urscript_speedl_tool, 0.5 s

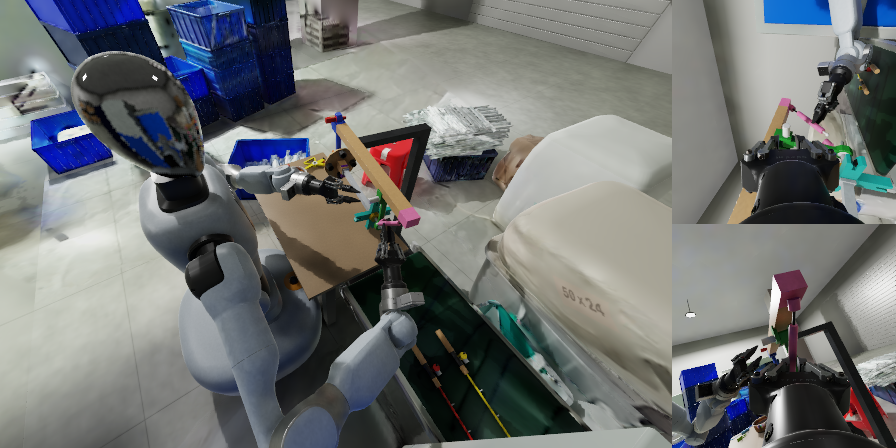R 152 618 519, -5 -32 95, 91 37 18, 14. L 65 565 595, 84 -20 -50, 9 97 -23, 29. Camera 1304, 0 76 65, 100 0 0

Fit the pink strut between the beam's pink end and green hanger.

speedl(in_tool([0.011, -0.001, -0.004, 0.00, 0.00, 0.00]), a=5) # right
rq_move(255) # right
speedl(in_tool([0.000, 0.000, 0.000, 0.00, 0.00, 0.00]), a=5) # left
rq_move(180) # left
